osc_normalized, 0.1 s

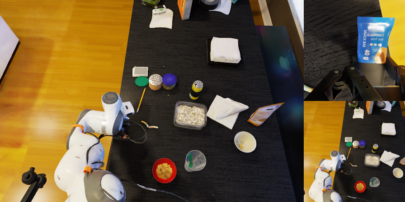R 494 412 45, -2 1 -100, 6 100 0, 48. Camera 170 128 1137, 43 13 -89, 29 -96 0

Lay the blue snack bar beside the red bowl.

[0.000, 0.000, 0.000, 0.000, 0.000, 0.000, -0.09]
